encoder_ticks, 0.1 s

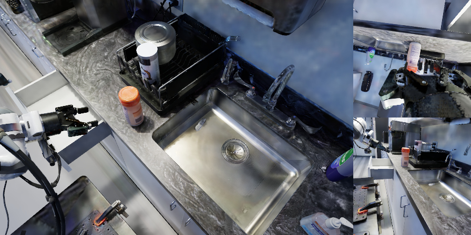R joints 28 2 39 -148 -85 114 133, 355 325 125, 89 -22 -41, 15 97 -19, 82. Camera 227 -191 798, 40 36 -84, 68 -74 1
2369,2066,2497,360,1082,3346,3562,82

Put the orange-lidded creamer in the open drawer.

2335,2039,2463,359,1055,3400,3598,83
